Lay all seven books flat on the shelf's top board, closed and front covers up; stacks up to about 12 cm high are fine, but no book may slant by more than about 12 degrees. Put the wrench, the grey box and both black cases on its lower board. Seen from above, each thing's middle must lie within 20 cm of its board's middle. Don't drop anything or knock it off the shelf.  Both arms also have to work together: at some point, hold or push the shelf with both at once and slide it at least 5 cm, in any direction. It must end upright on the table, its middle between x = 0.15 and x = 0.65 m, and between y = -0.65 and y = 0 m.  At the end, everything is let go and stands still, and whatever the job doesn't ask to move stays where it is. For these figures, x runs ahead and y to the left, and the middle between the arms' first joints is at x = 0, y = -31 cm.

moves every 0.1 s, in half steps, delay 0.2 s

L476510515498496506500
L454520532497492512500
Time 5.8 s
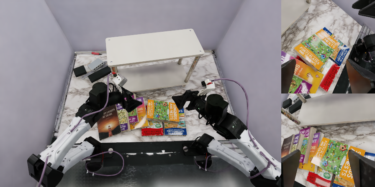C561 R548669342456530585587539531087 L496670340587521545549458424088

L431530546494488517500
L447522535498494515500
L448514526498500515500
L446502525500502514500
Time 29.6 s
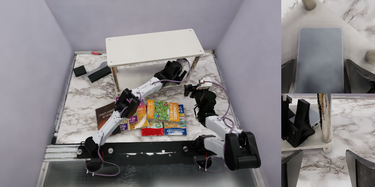C561 R578701379491512599600500509078 L559717410550549572580505440087

L459478438503498492500
L450464426503496492500
L453454421505498492500
L456442420506496490500
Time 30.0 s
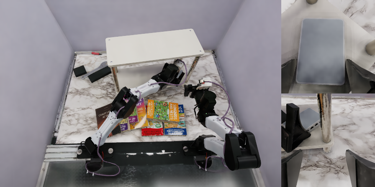C561 R578701379491512599600500509078 L555717405551546572581502441087

L467438441508496491500
L463426446510496492500
L463410450512496489500
L459404453513496487500
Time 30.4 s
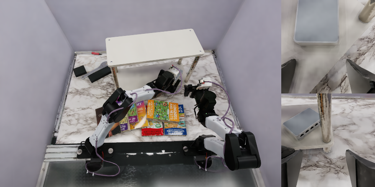C561 R578701379491512599600500509078 L548717392552547571580501440087

L449382446513500487500
L441368444512502489500
L419362437509508494500
L409360435504514498500
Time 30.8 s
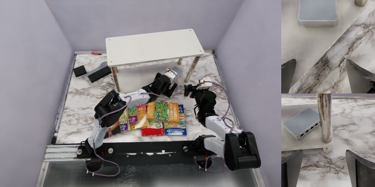C561 R578701379491512599600500509078 L541713383553547571580502440087

L404386442501516503500
L406418447497518508500
L403450455494514513500
L427478465493512515500
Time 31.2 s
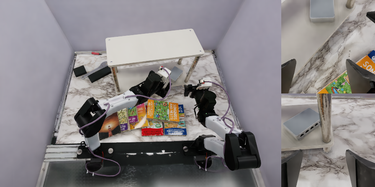C561 R578701379491512599600500509078 L530694374558543569576500435087

L428480464493512515500
L425474462494512513500
L408470455494512513500
L424466466497510508500
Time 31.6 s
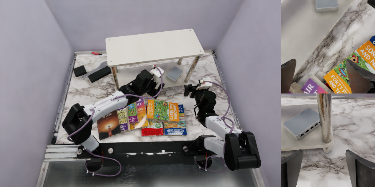C561 R578701379491512599600500509078 L519690370559549564573501432087

L425466464498510506500
L422476462497512508500
L408486455492512512500
L425484464495510508500
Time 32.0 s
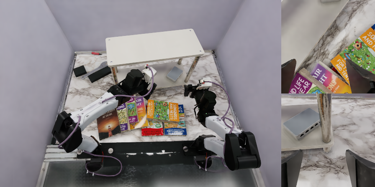C561 R578701379491512599600500509078 L509686365560551561571502429087

L427480463496510507500
L424486459496510507500
L408494455492510509500
L427490463495508508500
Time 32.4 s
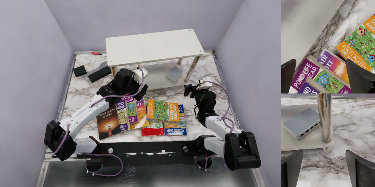C561 R578701379491512599600500509078 L498684362560554558569502427087

L428488464494510506500
L428494461494512506500
L409494461491510506500
L428492464495508504500
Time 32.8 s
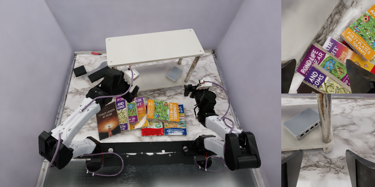C561 R578701379491512599600500509078 L486683359560557556568501426087

L434488470496510502500
L435486480494510501500
L417484490493508500500
L437478491497508501500
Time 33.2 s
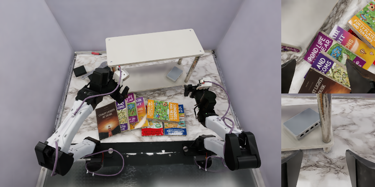C561 R578701379491512599600500509078 L474682357559559555568500427087

L452466505502512497500
L458464521503514495500
L446462537504510493500
L456466529503508495500
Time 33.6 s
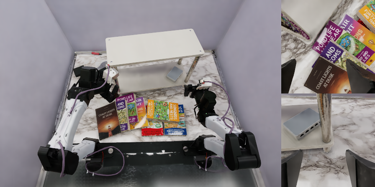C561 R578701379491512599600500509078 L462682358558561554570498428087

L466468531506512494500
L470470536507514493500
L457470553507510493500
L464474541507508493500
